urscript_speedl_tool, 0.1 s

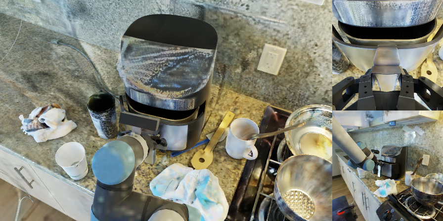R -47 689 463, 19 70 68, 96 0 -27, 38. Camera 865, 0 78 63, 100 0 0

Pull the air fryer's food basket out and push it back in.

speedl(in_tool([0.021, 0.001, 0.020, 0.00, 0.00, 0.00]), a=5)
rq_move(255)
